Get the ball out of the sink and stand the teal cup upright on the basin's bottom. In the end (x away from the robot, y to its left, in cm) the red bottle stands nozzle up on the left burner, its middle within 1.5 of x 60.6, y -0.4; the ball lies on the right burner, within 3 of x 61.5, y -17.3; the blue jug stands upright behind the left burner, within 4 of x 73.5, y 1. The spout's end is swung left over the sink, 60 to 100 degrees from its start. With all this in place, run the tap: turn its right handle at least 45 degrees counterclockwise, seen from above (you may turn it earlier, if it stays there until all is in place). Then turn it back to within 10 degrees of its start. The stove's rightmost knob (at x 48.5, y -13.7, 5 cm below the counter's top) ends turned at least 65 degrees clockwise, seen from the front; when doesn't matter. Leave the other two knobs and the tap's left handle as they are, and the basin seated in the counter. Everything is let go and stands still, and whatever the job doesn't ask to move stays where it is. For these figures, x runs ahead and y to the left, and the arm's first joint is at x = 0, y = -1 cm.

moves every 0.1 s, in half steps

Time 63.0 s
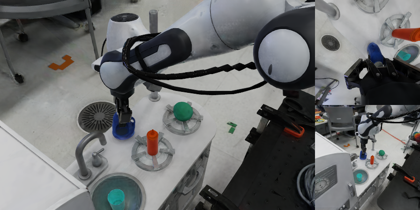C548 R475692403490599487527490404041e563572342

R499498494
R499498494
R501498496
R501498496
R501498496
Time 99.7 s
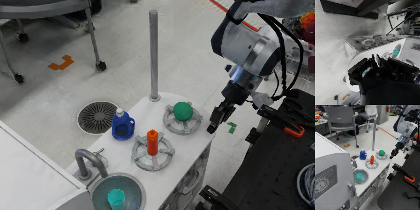C548 R546697396454581463451443434018e580542358

R521486469497498495540
R518486472497498495540
R514488476498498498540
R509492483498498498540
R505496491500498500538
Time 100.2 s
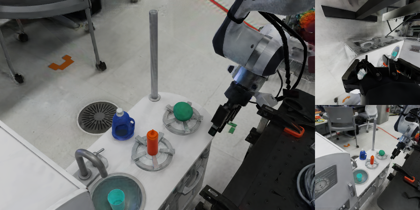C548 R549695393456581462450443435063e579540358

R503500496500498500529
R502504502500500500520
R499504504502500502511
R499504504
R497504504
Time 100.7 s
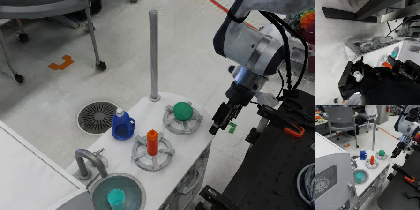C548 R549695392457581461450443435088e578539357

R497504504
R497504504
R497504504
R497504504
R497504504
R497504504
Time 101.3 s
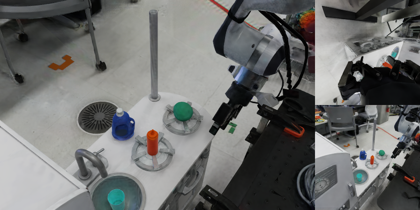C548 R549695392456581461451443434088e579539357

R497504504
R495504503
R496504501
R496504501
R498506502
